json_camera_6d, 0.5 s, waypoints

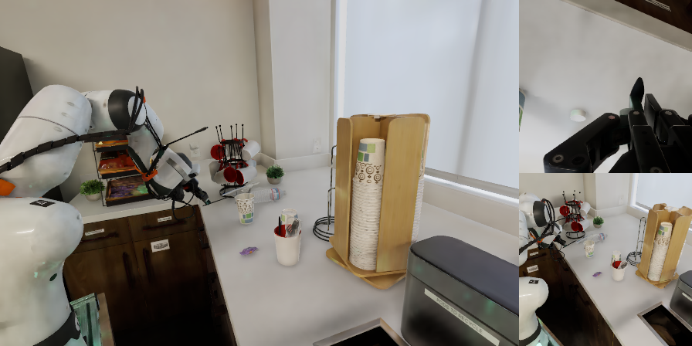R -253 138 1220, 47 67 57, -66 -16 73, 11. Camera 521, -6 -96 -27
{"arm": {"position": [-0.253, 0.138, 1.220], "rotation": [-0.583, 0.723, -0.371, -0.663, -0.160, 0.731], "gripper": 0.011}}

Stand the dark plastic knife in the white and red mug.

{"arm": {"position": [-0.209, 0.020, 1.076], "rotation": [-0.272, 0.566, -0.778, -0.744, 0.390, 0.543], "gripper": 0.000}}
